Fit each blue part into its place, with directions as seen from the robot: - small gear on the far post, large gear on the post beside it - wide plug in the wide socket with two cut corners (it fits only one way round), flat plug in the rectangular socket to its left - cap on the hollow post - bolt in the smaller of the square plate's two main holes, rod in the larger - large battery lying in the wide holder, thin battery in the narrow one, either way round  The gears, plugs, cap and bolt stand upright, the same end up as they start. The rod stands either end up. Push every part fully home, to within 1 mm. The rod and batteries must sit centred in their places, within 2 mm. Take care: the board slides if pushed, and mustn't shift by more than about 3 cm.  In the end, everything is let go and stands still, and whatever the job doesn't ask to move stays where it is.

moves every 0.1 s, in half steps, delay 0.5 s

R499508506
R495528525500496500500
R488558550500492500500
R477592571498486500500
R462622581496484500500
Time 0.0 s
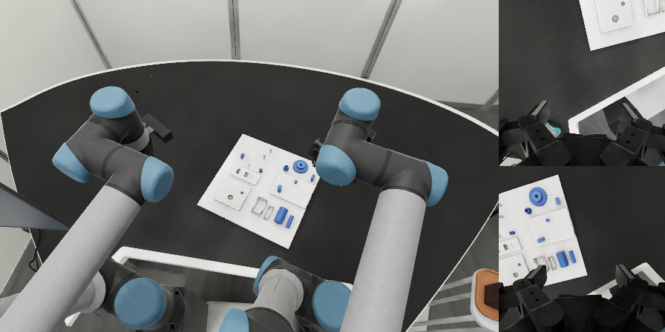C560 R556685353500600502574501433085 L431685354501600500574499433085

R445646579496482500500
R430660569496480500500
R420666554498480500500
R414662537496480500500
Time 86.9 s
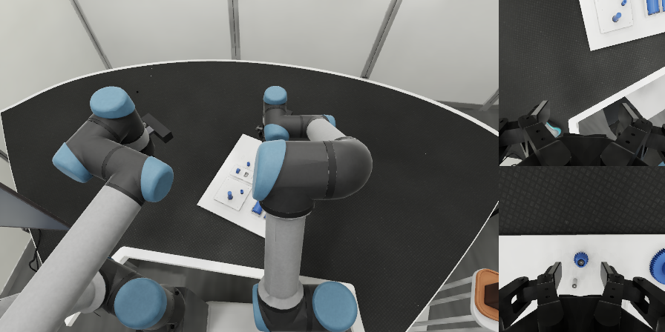C560 R520752424500600500589500455049 L431685354501600500574499433085

R700514387
R679514385
R594508432
R528502478
R502502500
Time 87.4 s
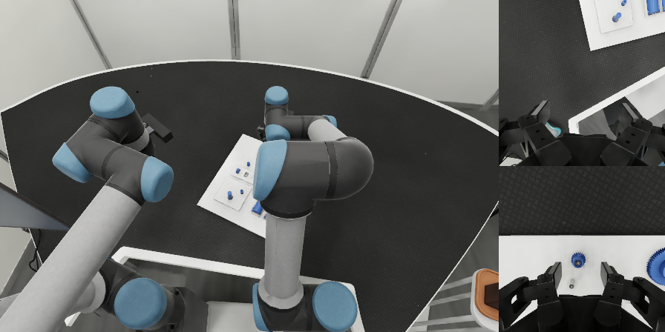C560 R528752420500600500589500455049 L431685354501600500574499433085

hold
hold
R502508498
R502518498
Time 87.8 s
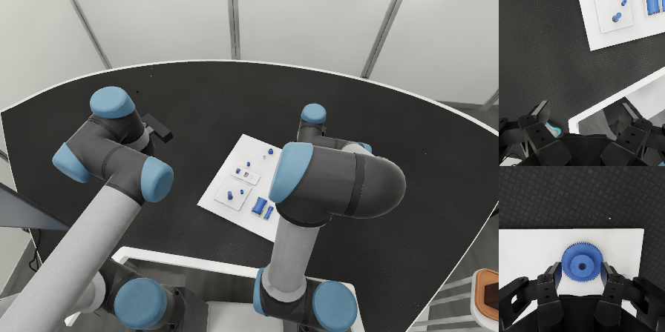C560 R551754406500600500589500455049 L431685354501600500574499433085

R502524498
R502518498
R501510496
R501504496
R500504498
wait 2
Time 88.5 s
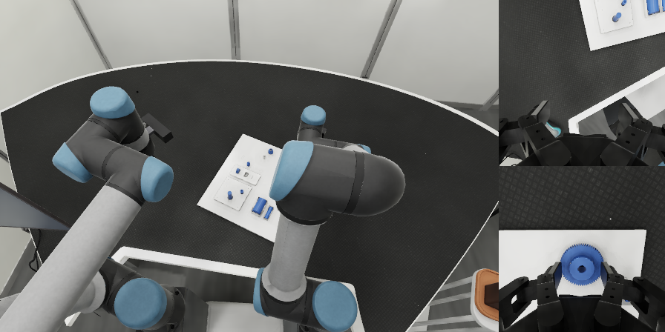C560 R551756406500600500589500455049 L431685354501600500574499433085

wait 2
R500502498500500500460
R500502500500500500460
R500502500500500500460
R500500500500500500468
R500500500500500500469
R500500500500500500469
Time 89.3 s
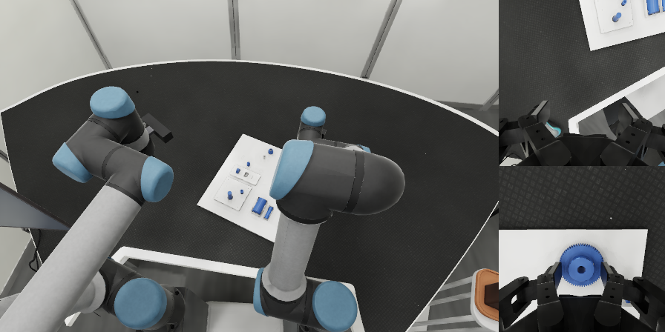C560 R551757405500600500589500455047 L431685354501600500574499433085

R500500500500500500469
hold
hold
hold
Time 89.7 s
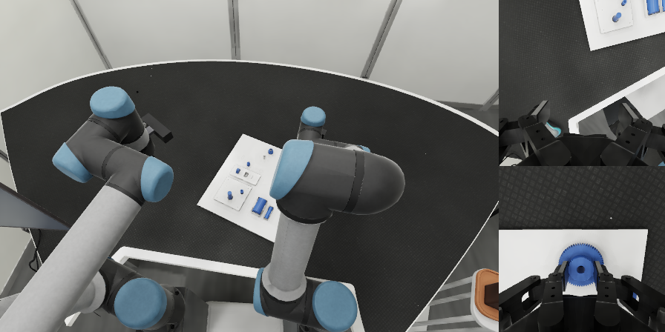C560 R551757405500600500589500455031 L431685354501600500574499433085

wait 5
R500480500
R500444502
R500426502
R500448504
R500480502
R500494504
R500494504
R500494504
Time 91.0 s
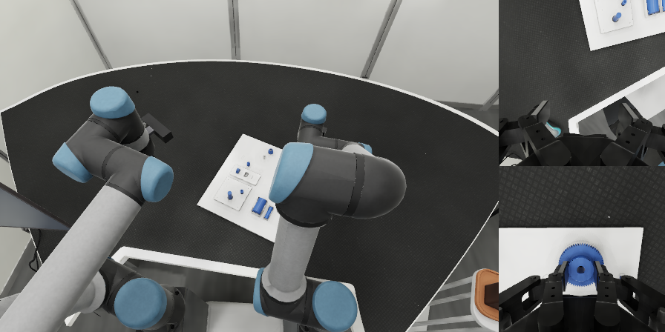C560 R551750405500600499589500455031 L431685354501600500574499433085

R500496502
R500496502
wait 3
R458502519
R359510552
R263520572500504500490
R267522555
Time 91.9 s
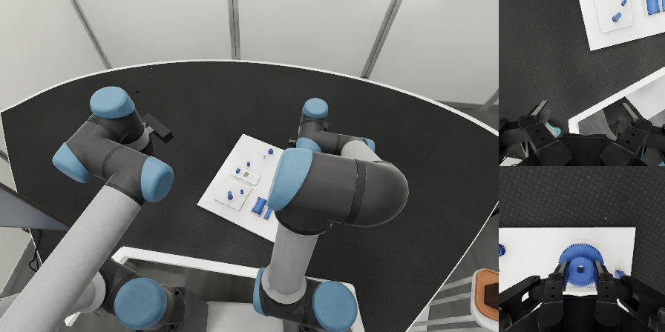C560 R551748405500600500589500455031 L431685354501600500574499433085

R368516522
R462508503
R498506498
R498504498
R498504498
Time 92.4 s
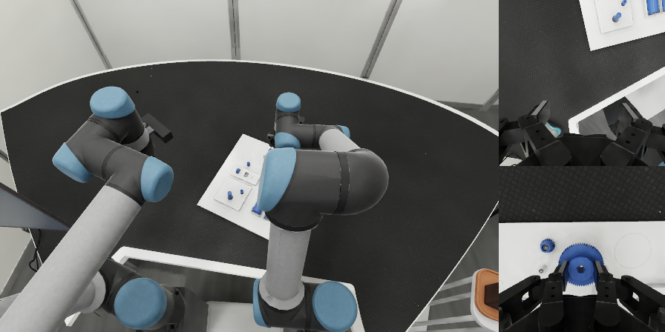C560 R519749415500600500588500453031 L431685354501600500574499433085

hold
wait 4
R500504500
R500508500
R500508500
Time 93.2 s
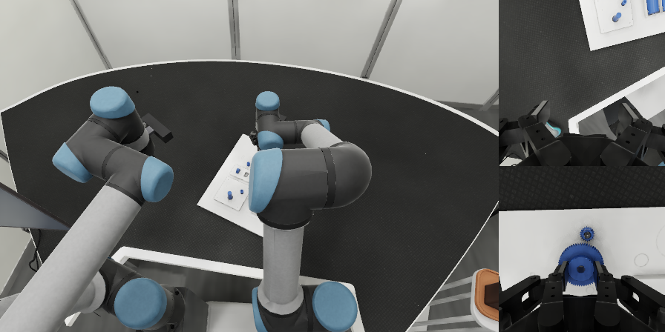C560 R514750416500600500588500453031 L431685354501600500574499433085

R500508498
R500506496
R500508496
R500508498
R500510498
R500508498
R500508498
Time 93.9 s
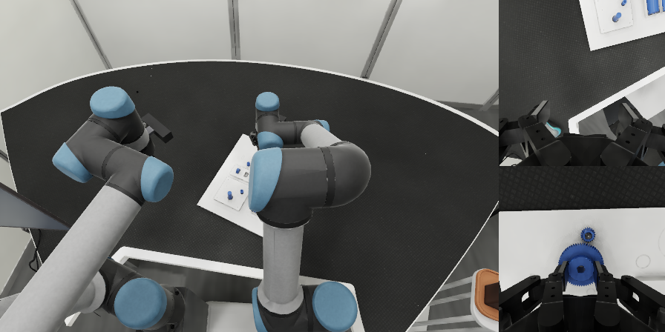C560 R514751416500600500588500453031 L431685354501600500574499433085

R500508498
R500508498
R501506496
R501508496
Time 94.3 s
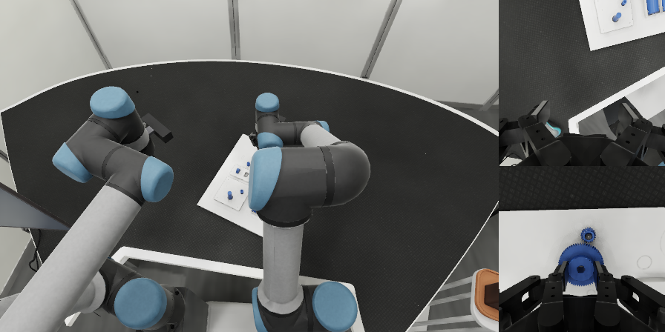C560 R514752416500600500588500453031 L431685354501600500574499433085

R500508496
R500508498
R502506498
R502506498
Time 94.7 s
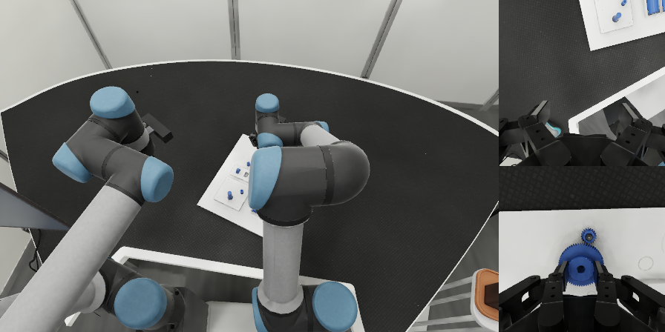C560 R514753416500600500588500453031 L431685354501600500574499433085

R502506498
R502508498
R502508498
R501508496
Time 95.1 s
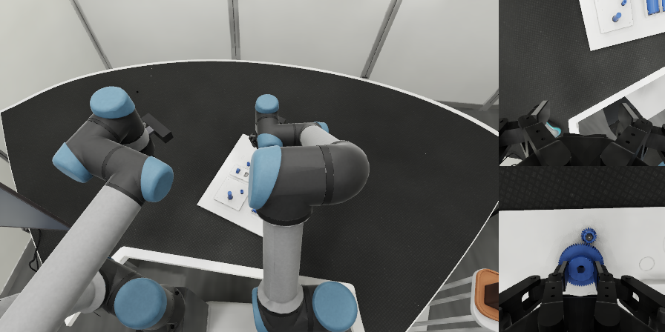C560 R514754416500600500588500453031 L431685354501600500574499433085

R501508496
R501506496
R502506498
R502504498
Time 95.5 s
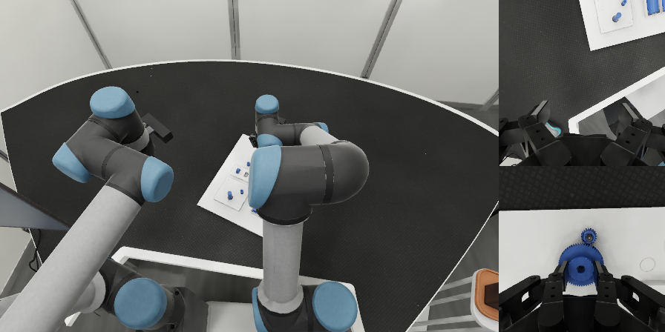C560 R514755416500600500588500453031 L431685354501600500574499433085

R502504498
hold
hold
R500504500
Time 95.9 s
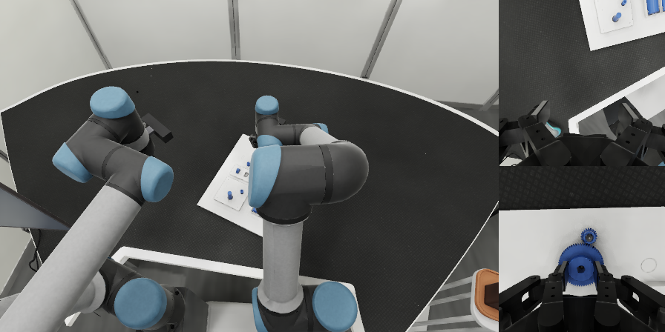C560 R514755416500600500588500453031 L431685354501600500574499433085

R500506500
R500506500
R502506500
R500504500500498500514
R500502500500498500507
R500500498500500500507
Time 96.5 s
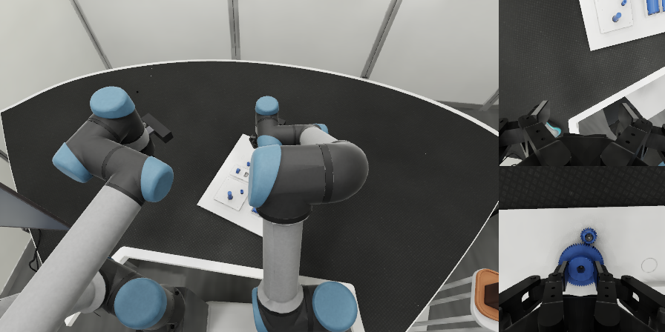C560 R514756416500600500588500453031 L431685354501600500574499433085

hold
hold
hold
hold
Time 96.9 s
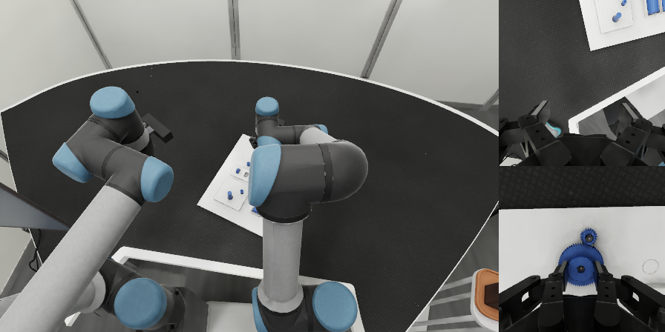C560 R514757416500600500589500454036 L431685354501600500574499433085

hold
hold
hold
hold
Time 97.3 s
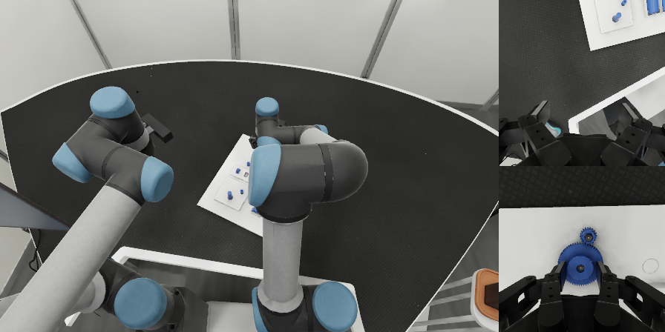C560 R514757416500600500589500454037 L431685354501600500574499433085

hold
R500488502
R500476502
R500466502
R500464502
R500472502
R500484504
R500494504
R500496504
hold
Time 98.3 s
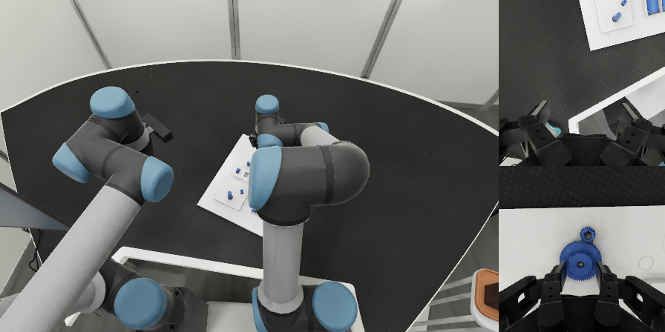C560 R514752416500600500589500454037 L431685354501600500574499433085

hold
hold
hold
hold
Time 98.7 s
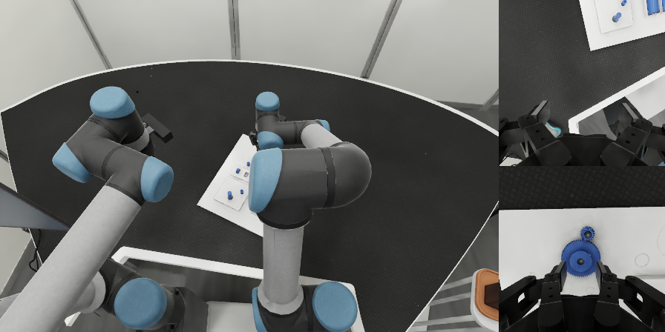C560 R514750416500600500589500454037 L431685354501600500574499433085

R525500493
R589500473
R666502441500498500500
R714504405500496500500
R713508381
R675510380500496500500
R610510412
R549506456
R510504487
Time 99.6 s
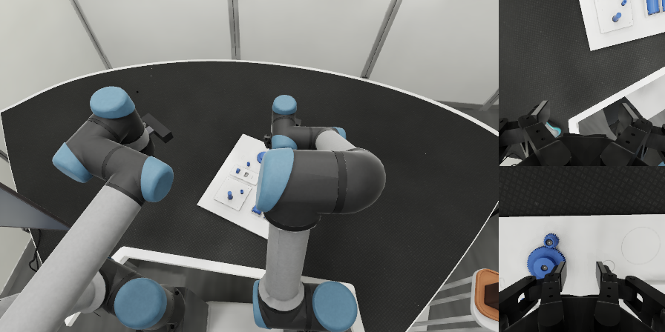C560 R538751407500600500589500455037 L431685354501600500574499433085

R500502496
R500504496
R500504496
hold
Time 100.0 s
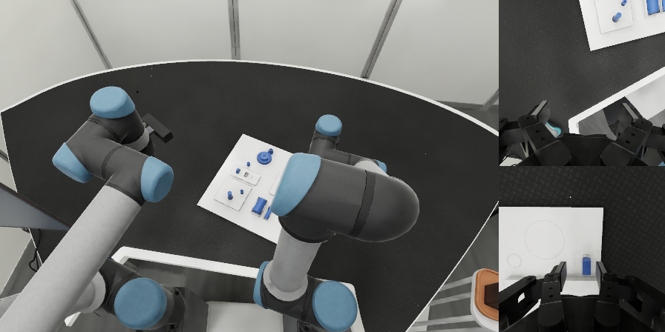C560 R562752391500600500590500456037 L431685354501600500574499433085

hold
hold
R500510498
R500526498
R500534498
R500524500
R500508500
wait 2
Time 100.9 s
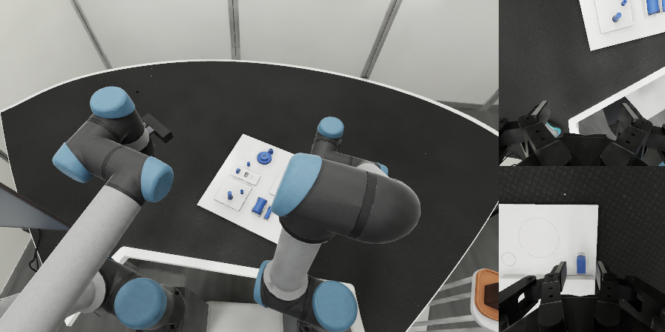C560 R562753390500600500590500456037 L431685354501600500574499433085

hold
R500500500500500500463
R500500500500500500463
R500500500500500500464
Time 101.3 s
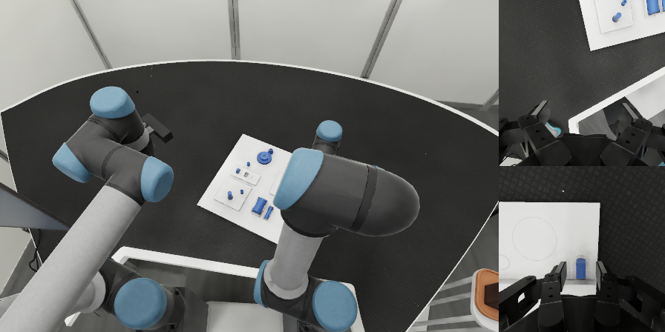C560 R561756390500600500590500456037 L431685354501600500574499433085

R500500500500500500480
R500500500500500500489
R500500500500500500489
R500500500500500500489
hold
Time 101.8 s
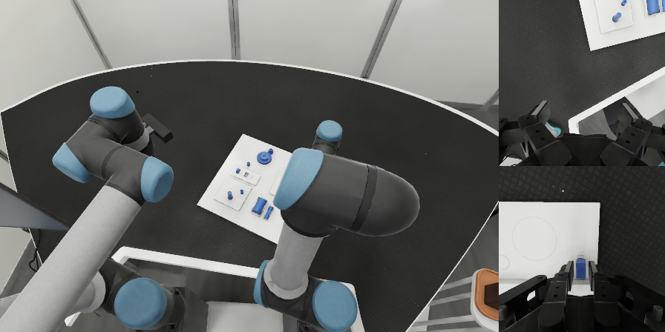C560 R561756390500600500590500456011 L431685354501600500574499433085

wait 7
R500484500
R500456502
R500442502
R500460504
R500484502
R500496502
R500496502
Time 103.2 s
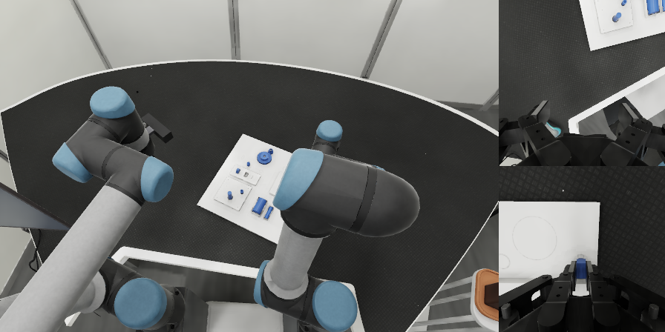C560 R561754390500600500590500456011 L431685354501600500574499433085

R500496502
R500496502
hold
hold
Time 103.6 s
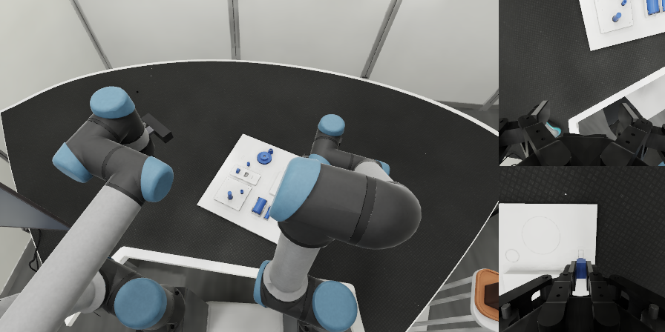C560 R561749390500600500590500456011 L431685354501600500574499433085

hold
R485500508
R440502522
R375506536
R316512541
R276516532
R260518514498502500490
R268518495
R306518482
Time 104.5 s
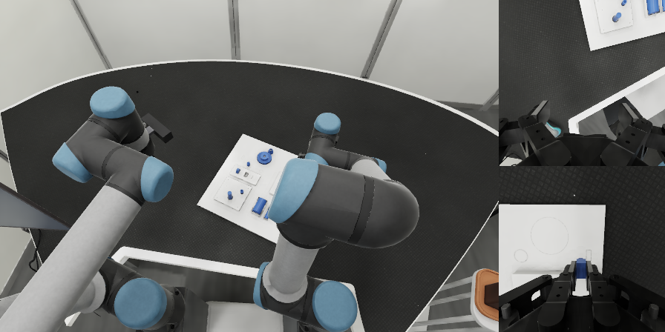C560 R552749394500600500590500456011 L431685354501600500574499433085

R371514480
R440510487
R483506496
R498506498
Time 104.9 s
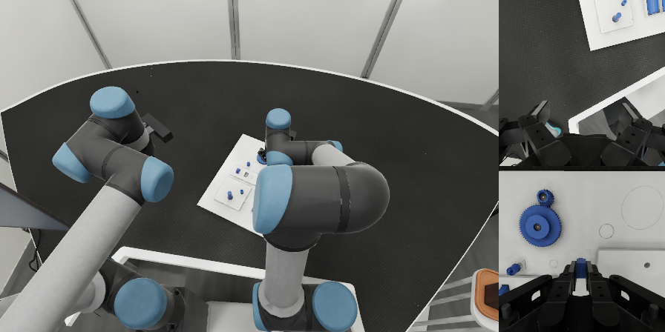C560 R511751397500600500589500455011 L431685354501600500574499433085

R500504498
R500504498
R500504498
hold
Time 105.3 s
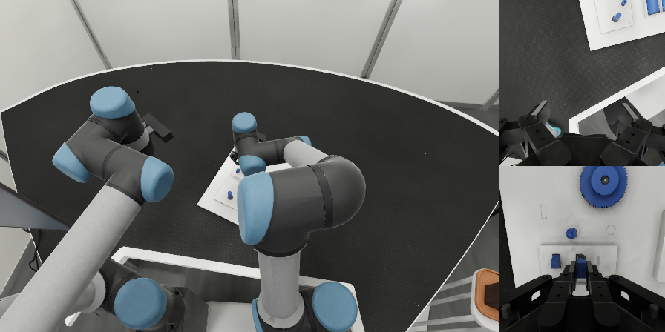C560 R495752395500600500589500455011 L431685354501600500574499433085

hold
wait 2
R500504500
R500508500
R500510500
